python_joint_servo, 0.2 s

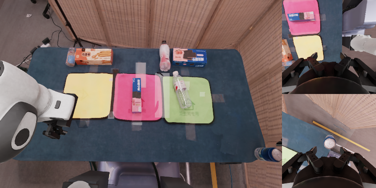R joints -25 1 -32 -140 3 141 -42, 267 -647 156, 2 2 -100, -88 -47 -2, 85. L joints -1 -40 0 -154 0 112 45, 320 249 296, -5 1 -100, -100 1 5, 85. Camera 241 -27 842, 34 3 -94, 8 -100 0
right.servo_j([-0.432, 0.017, -0.562, -2.449, 0.047, 2.461, -0.729])
right.gripper.move(0.085)
left.servo_j([-0.010, -0.699, 0.000, -2.694, 0.006, 1.952, 0.792])
left.gripper.move(0.085)

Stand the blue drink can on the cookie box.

right.servo_j([-0.451, 0.183, -0.531, -2.454, 0.187, 2.606, -0.837])
